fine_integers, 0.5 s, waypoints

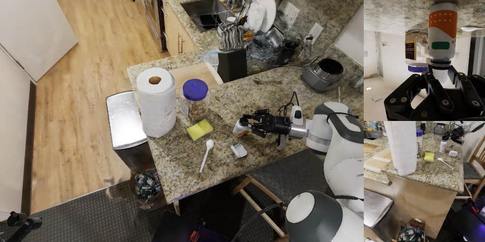R 611 97 112, -8 97 -21, -100 -9 0, 37. Camera 102 179 804, 49 21 -85, 39 -92 0
61103,9721,11247,-14339,13126,11558,3732

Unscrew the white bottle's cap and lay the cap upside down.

61169,9737,12886,-14341,13123,11561,0
